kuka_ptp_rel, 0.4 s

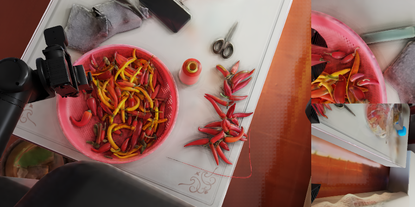R joints 10 -9 -17 -115 9 46 40, 465 -344 198, 77 22 -59, 26 -97 -2, 94. L joints 11 19 6 -102 105 54 85, 269 279 61, 0 -1 -100, 61 -79 1, 24. Camera 155 2 967, 17 7 -98, 37 -93 0

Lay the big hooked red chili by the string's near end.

L: PTP_REL {A1 -1.61, A2 2.54, A3 -3.34, A4 3.95, A5 -2.11, A6 -2.01, A7 -4.75}
L: GRIP(23.0)
